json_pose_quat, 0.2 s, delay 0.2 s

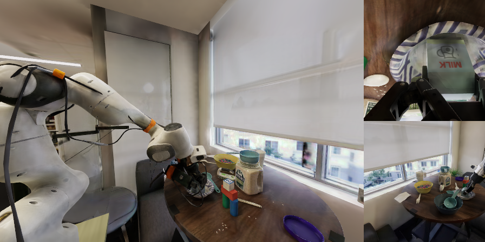R 525 5 46, 44 14 -89, -31 95 0, 51. Camera 216 -457 403, 43 90 -7, 90 -44 -2
{"arm": {"position": [0.525, 0.005, 0.046], "rotation": [0.233, -0.153, 0.960, 0.037], "gripper": 0.051}}

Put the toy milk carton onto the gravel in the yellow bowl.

{"arm": {"position": [0.525, 0.004, 0.058], "rotation": [0.233, -0.152, 0.960, 0.037], "gripper": 0.010}}
